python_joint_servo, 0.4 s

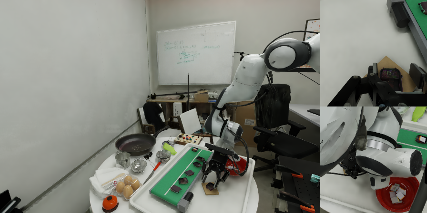R joints 2 43 -10 -123 87 125 19, 503 68 40, 17 73 -67, 97 -22 1, 56. Camera 331 745 604, 53 -81 -24, -84 -54 -4
arm.servo_j([0.035, 0.755, -0.182, -2.144, 1.521, 2.187, 0.324])
arm.gripper.move(0.056)

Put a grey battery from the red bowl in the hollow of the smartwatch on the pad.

arm.servo_j([0.038, 0.741, -0.183, -2.158, 1.521, 2.192, 0.327])
